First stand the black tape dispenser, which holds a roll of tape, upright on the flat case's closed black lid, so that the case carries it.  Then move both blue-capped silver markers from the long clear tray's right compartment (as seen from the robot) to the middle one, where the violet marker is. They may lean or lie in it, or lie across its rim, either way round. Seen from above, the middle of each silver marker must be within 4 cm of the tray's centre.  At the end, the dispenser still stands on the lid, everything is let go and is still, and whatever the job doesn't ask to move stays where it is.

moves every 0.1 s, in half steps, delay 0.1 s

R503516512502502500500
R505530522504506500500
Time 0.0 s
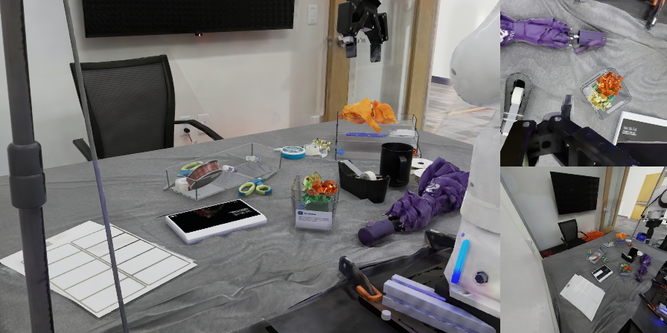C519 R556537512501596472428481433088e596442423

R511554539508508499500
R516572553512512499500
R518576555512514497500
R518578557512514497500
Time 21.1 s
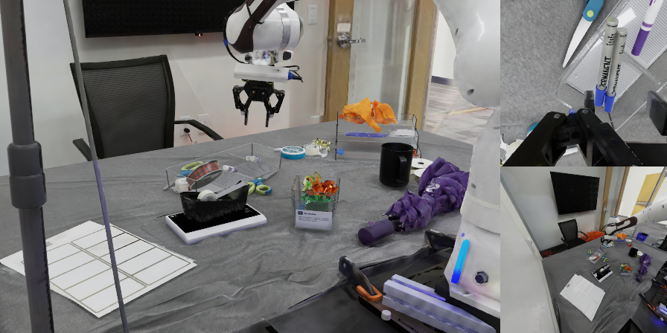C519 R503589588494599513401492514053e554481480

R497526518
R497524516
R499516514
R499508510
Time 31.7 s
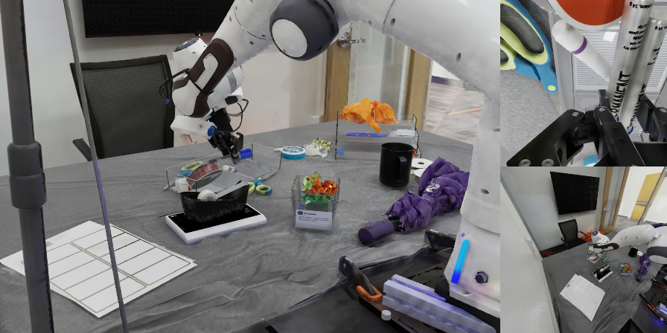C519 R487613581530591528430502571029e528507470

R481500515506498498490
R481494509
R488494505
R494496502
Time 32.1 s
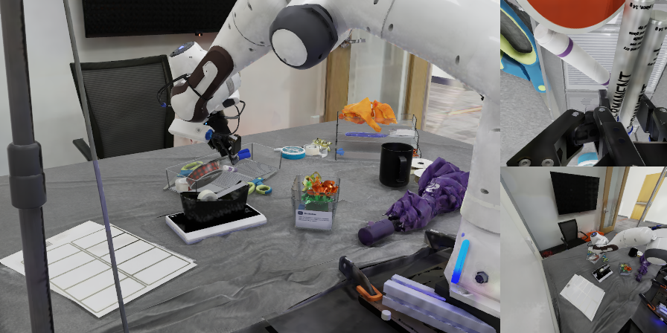C519 R485613583531590531429501570029e528510471

R498496500
R502496498
R502496496
R502498496
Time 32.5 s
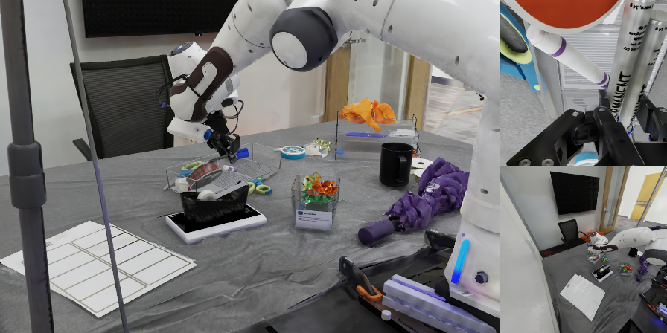C519 R484613583531590531429500570029e528511471

R502498496
R502498496
R502498496
R502498496
R502498496
R502498496
R502498496
R502498496
R502498496
R502498496
R502498496
R502498496
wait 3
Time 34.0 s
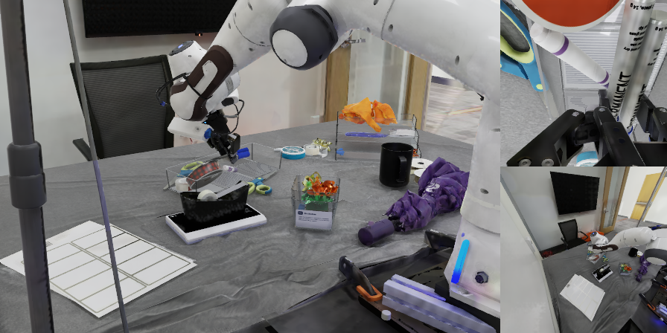C519 R485613583531590531429501571029e528510471

hold
hold
hold
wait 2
R498500502500500502517
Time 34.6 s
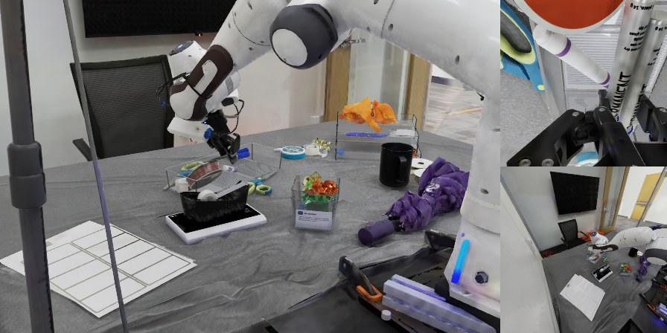C519 R485613582531590530429501571029e528510471

R498500502500500502517
R498500502500500502517
R500500502500500502509
hold
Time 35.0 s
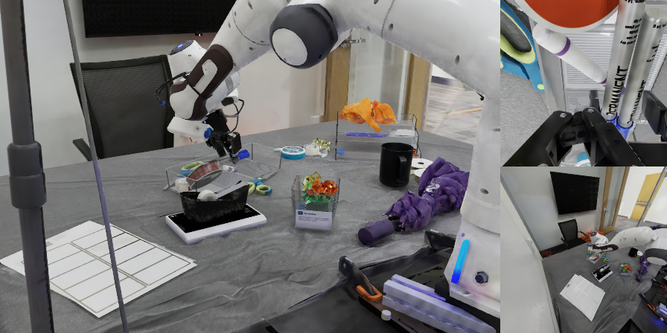C519 R485612582531590530429501570046e528510471

hold
R494488496
R487474493
R477446482
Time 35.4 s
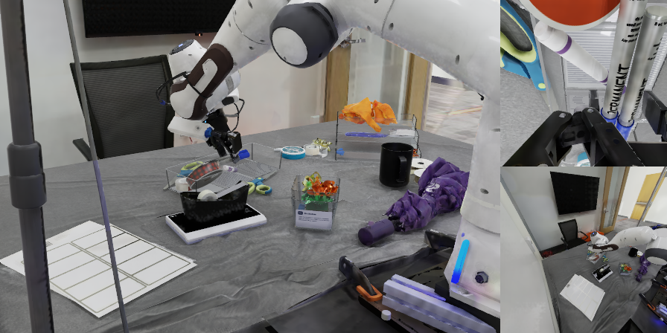C519 R485612582531590530429501571046e528509470

R470424472
R469406462
R473396456
R481404459500502494540
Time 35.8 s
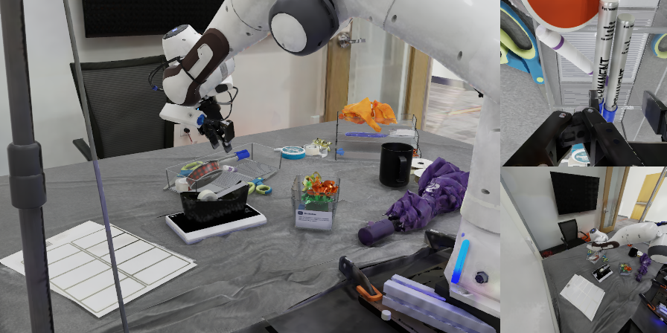C519 R479602580528591531428498570046e528504468

R488416465500502494540
R500448476500504494539
R509474487500504494529
R514492495502504494520
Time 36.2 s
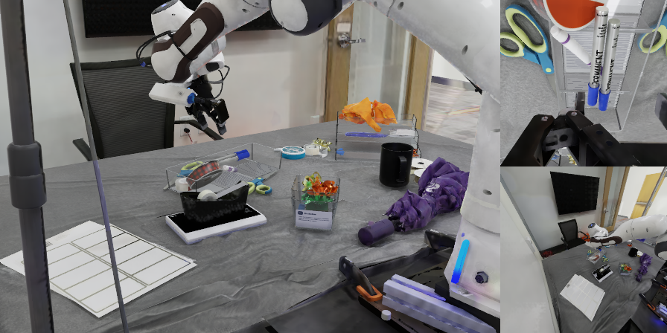C519 R475590575528591531428499569073e528497464

R514500499502504494510
R512500499502502494500
R508496501
R504496500
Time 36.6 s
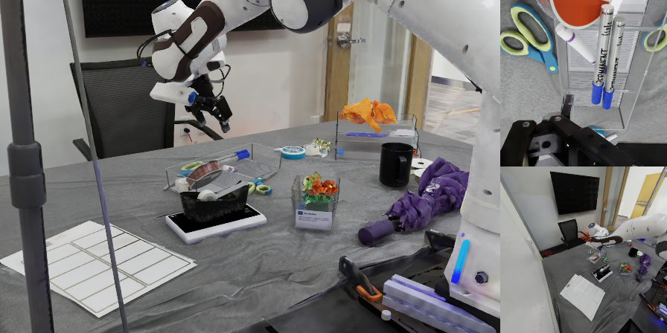C519 R476590574529591530428500570088e528496464

hold
hold
hold
R500502504
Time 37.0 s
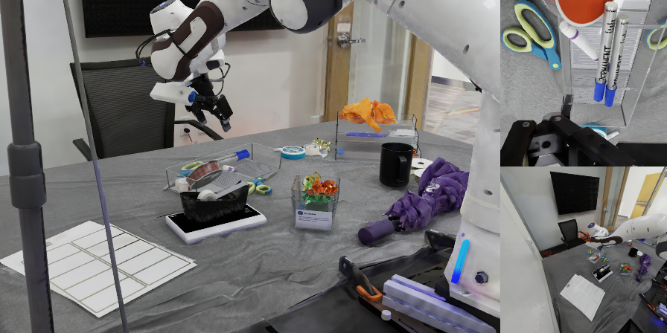C519 R477589574531590530428501570088e527496463

R500502504
R498502504
R498502504
R498504504
